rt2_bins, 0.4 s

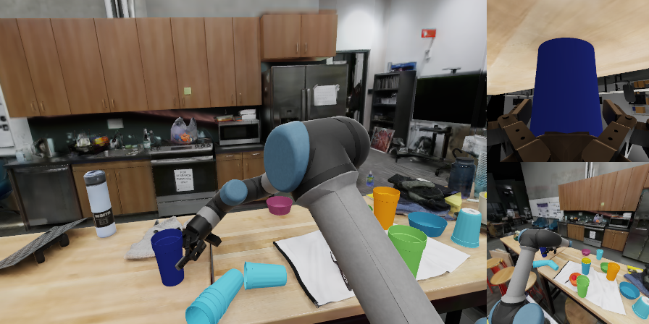R 527 503 69, -51 76 -40, -84 -55 1, 85. Camera -152 428 540, 93 -24 -27, -26 -96 -6

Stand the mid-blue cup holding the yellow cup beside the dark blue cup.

0 139 111 138 128 128 128 0
